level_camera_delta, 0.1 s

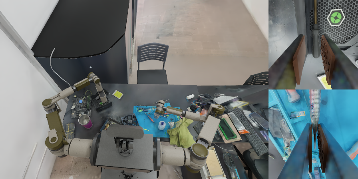R 230 1335 532, 5 99 10, -40 11 -91, 6. L -277 1271 628, 3 99 -11, -45 11 89, 19. Camera 1373, 1 86 51, 100 -1 0

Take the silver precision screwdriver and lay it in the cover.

R464458515480520512494 L533455497512531502499
